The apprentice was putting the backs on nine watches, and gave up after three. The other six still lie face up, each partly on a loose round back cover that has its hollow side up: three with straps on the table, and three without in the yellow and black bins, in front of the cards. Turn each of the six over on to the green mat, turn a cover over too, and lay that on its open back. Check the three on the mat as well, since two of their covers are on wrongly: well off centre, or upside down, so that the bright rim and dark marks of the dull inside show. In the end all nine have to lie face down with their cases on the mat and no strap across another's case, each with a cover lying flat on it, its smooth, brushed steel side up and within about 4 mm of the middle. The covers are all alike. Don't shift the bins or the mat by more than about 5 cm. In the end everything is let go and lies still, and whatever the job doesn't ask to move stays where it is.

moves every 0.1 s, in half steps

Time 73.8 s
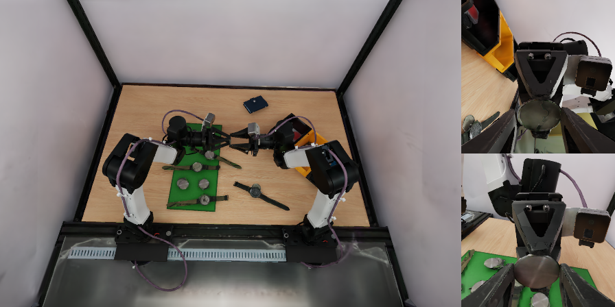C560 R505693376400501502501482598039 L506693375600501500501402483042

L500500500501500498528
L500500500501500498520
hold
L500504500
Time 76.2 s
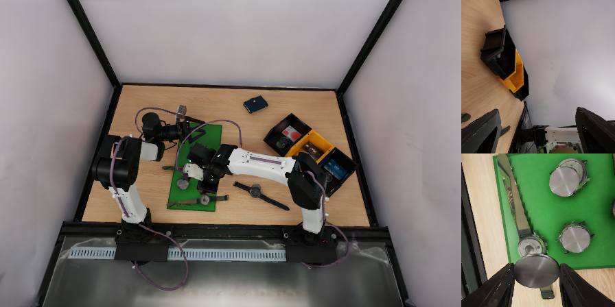C560 R481722338475597496514508599039 L483693388598500520504402482065

R546564467511484427500
R551544487508492451500
R543524501503498471500
R530506506503500484500
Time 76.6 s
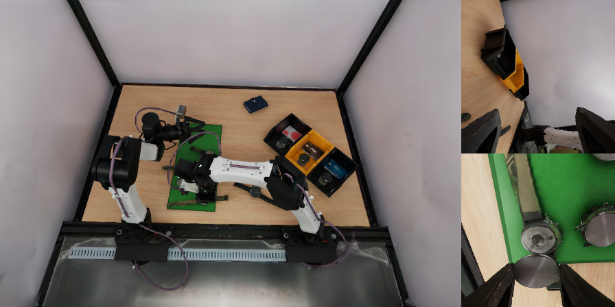C560 R484730334497600499509501600039 L483693388598501520504402482065

R519498506499500491500
R516498503499500491500
R516498503499500493500
R514498502499500493500
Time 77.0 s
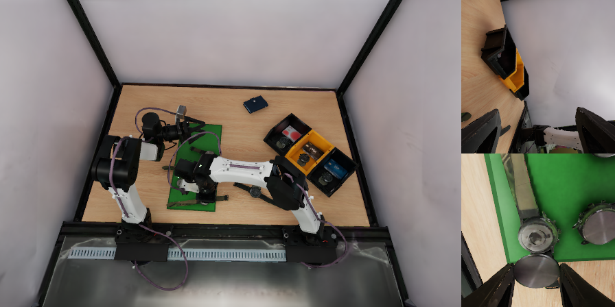C560 R485730334498600500509500600039 L483693388598501520504402483065

R514498502497500492500
R513498501498500495500
R508498501
R506500502
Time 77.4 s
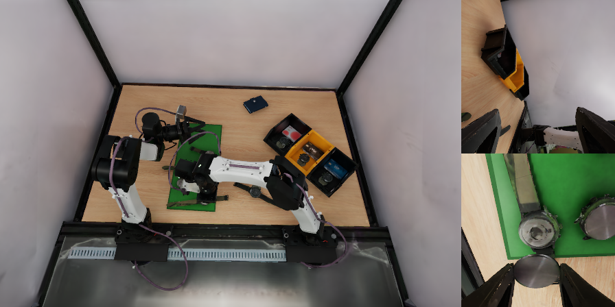C560 R486730334501600499509501600039 L483693388598501520504402483065

R504500502
hold
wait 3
R497502501 L499506497499496502500
R496504500 L497510497498492506500
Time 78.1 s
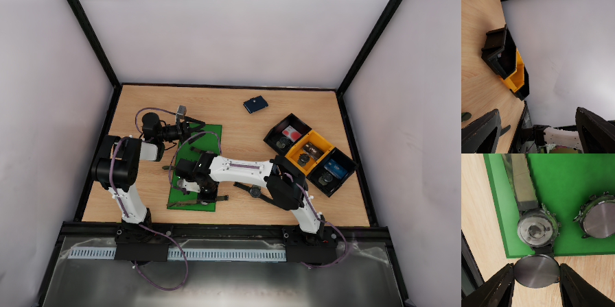C560 R487730334501600499509501600039 L483694387598501521505402483065

R488512502 L493522491496482516500
R482518501 L490530487495472526500
R475526503 L487546484493464543500
R468528504 L484566482488460556500
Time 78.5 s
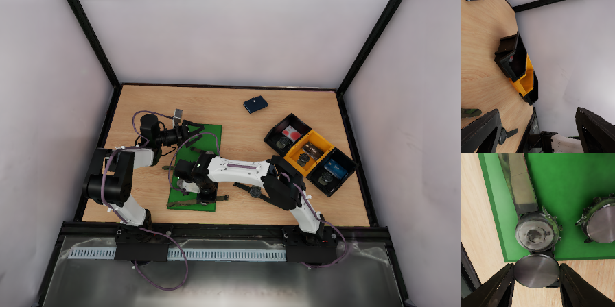C560 R486732335503600498509501600039 L481694385594511532517403484065

R466526503 L485588479483468571485
R466522503 L482606475478474584485
R473516502 L477614473477488597490
R478514501 L472600473479500606500
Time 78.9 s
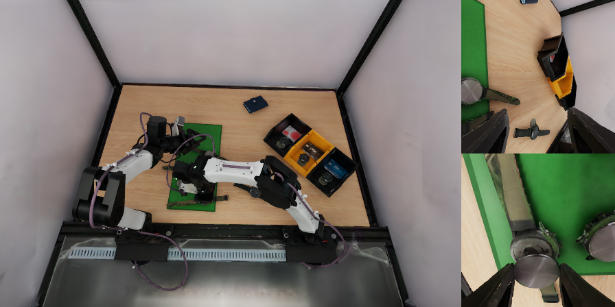C560 R484736335503600498509501600039 L480705381580546540552415494051

R480510500 L467588469482520614500
R483510499 L465588459481534618500
R486510498 L459596453476554624500
R488510497 L453604446471566627500
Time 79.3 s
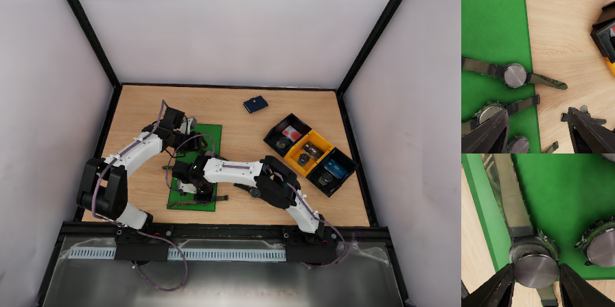C560 R483736336502600499509501600039 L478713378551582526586451485051

R488510497 L450600444469574619500
R491510496 L449588446471576609500
R491510496 L452578454476562588500
R491508496 L457566467481548566500
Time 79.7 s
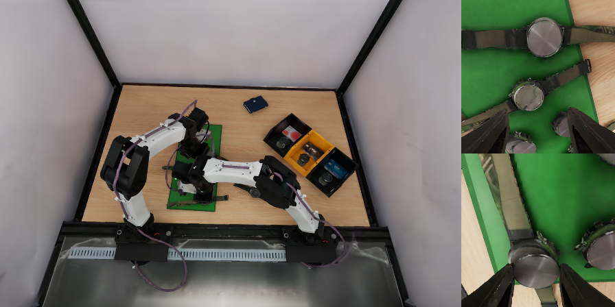C560 R483737336502600499509501600039 L474726371513599503590490457051

R493506497 L465548481488530543500
R493504495 L476532494494516526500
R495502496 L488518502498510514500
R497500497 L496512500498506510500
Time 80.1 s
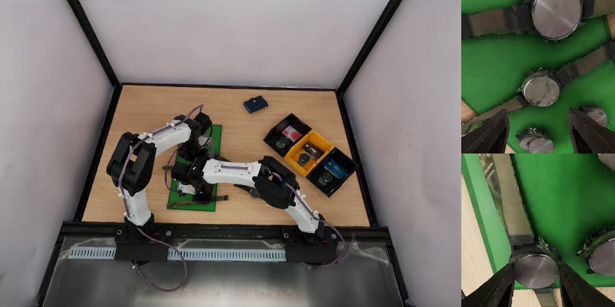C560 R482738336501600499509501600039 L471730370502600500586498449051

L498512499497504507500
L499512497497502507500
L499512497495502507500
L499512497495502507500
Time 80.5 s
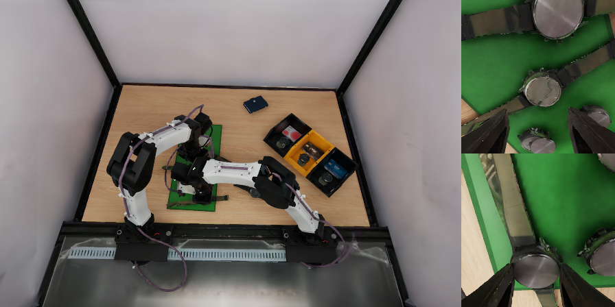C560 R482738336501600499509501600039 L471730370501600500586499449051

L501510498495502507500
L501504498
L502496501
L501494503
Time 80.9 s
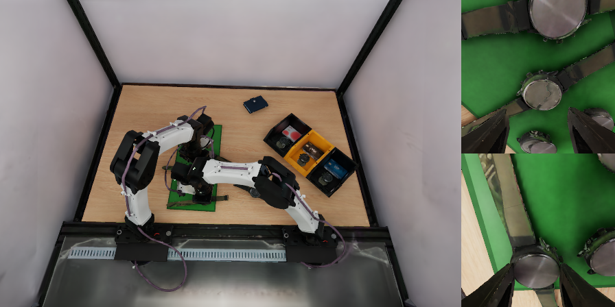C560 R482738336501600499510501600039 L471731370499600499585500448051

L499496502
hold
hold
hold
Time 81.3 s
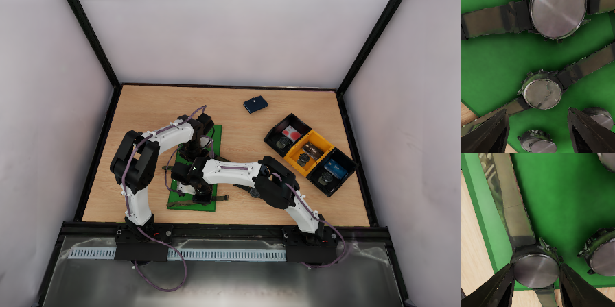C560 R482738336501600499510501600039 L471731370498600499585501448051

R501500498498500499518
R501500498498500499518
R500500500500500500514
hold
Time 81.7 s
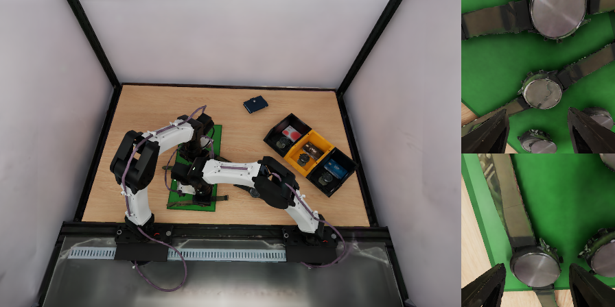C560 R482738335501600499510501600055 L471731370498600499585501448051

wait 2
R500494500 L493494497501496498500
R500492500 L484490496
R500484500 L460476487501488498500
R500476500 L438462478501482498500
R503460499 L409444468501474498500
R505448498 L392436457500468500500
